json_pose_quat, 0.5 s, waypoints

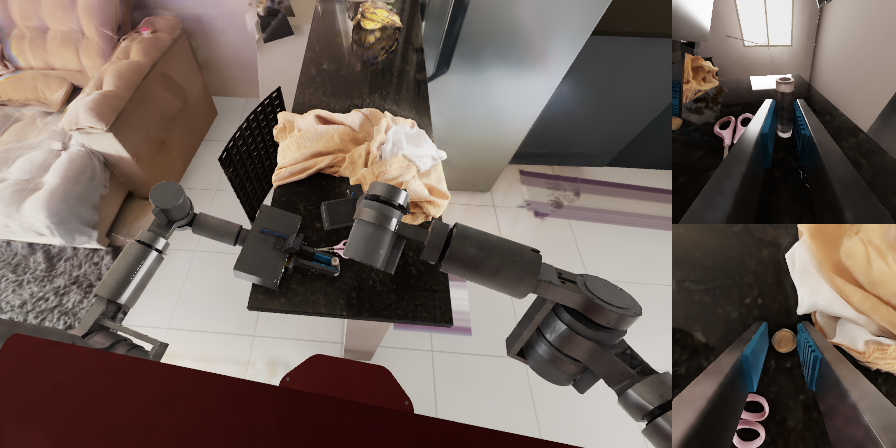R 436 48 17, 44 17 -88, 36 -93 0, 25. L 309 74 29, -7 -98 -21, -100 7 -1, 15. Base. Head 10 59. Camera 60 16 600, 51 9 -85, 18 -98 0
{"right": {"position": [0.436, 0.048, 0.017], "rotation": [0.046, -0.953, -0.180, -0.241], "gripper": 0.025}, "left": {"position": [0.309, 0.074, 0.029], "rotation": [0.460, 0.527, -0.570, 0.431], "gripper": 0.015}, "base": [0.000, 0.000, 0.000], "head": [0.176, 1.032]}

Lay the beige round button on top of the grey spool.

{"right": {"position": [0.437, 0.046, 0.016], "rotation": [0.045, -0.954, -0.179, -0.238], "gripper": 0.016}, "left": {"rotation": [0.459, 0.527, -0.571, 0.431], "gripper": 0.009}}
